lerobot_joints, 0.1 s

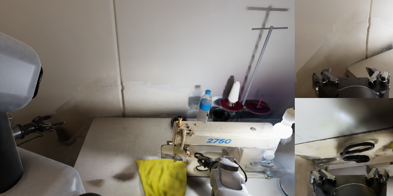R joints -151 8 101 106 -94 19 -1, 514 -468 40, 77 10 -63, -12 99 2, 88. L joints 108 -52 -71 -135 -53 25 13, 417 316 133, 92 -28 -28, -28 -96 3, 88. Camera -107 -373 779, 77 28 -57, 34 -94 0
{"right_j1.pos": -151.4, "right_j2.pos": 8.5, "right_j3.pos": 100.9, "right_j4.pos": 105.8, "right_j5.pos": -93.6, "right_j6.pos": 18.9, "right_j7.pos": -1.2, "right_grip.pos": 100, "left_j1.pos": 108.5, "left_j2.pos": -51.5, "left_j3.pos": -70.7, "left_j4.pos": -135.2, "left_j5.pos": -53.2, "left_j6.pos": 25.4, "left_j7.pos": 12.5, "left_grip.pos": 100}

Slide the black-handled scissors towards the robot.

{"right_j1.pos": -152.3, "right_j2.pos": 3.1, "right_j3.pos": 99.3, "right_j4.pos": 101.3, "right_j5.pos": -95.9, "right_j6.pos": 13.5, "right_j7.pos": 0.9, "right_grip.pos": 100, "left_j1.pos": 108.5, "left_j2.pos": -51.5, "left_j3.pos": -70.7, "left_j4.pos": -135.2, "left_j5.pos": -53.2, "left_j6.pos": 25.4, "left_j7.pos": 12.5, "left_grip.pos": 100}
